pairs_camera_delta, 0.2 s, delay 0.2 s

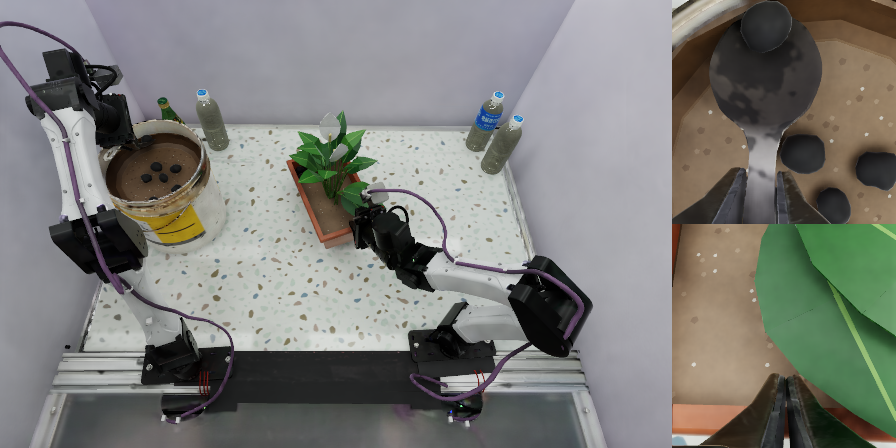R 41 -7 968, -45 -55 70, 89 -29 35, 0. L -457 -181 884, -3 -8 100, 99 -16 1, 11. Camera 951, 2 -51 -86

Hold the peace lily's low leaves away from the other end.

R: position x=+1 y=+3 z=+3 rotation rx=-0.6 ry=+0.8 rz=-0.2 | L: position x=+3 y=-2 z=-16 rotation rx=+6.2 ry=-1.9 rz=+1.4 grip=-11
